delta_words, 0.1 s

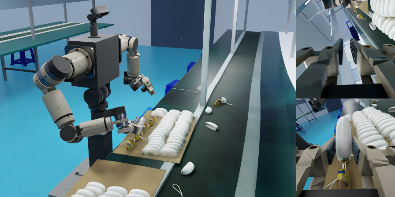R -50 749 1620, 20 35 92, 91 29 -30, 26. L 25 623 1821, 17 -2 -99, 41 91 5, 13. Camera 861, 0 34 94, 100 0 0

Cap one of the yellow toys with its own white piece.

R left 18 down 26 near 48 tipnear 11 ccw 3 tipright 9 close 26 L right 0 tipaway 0 open 1
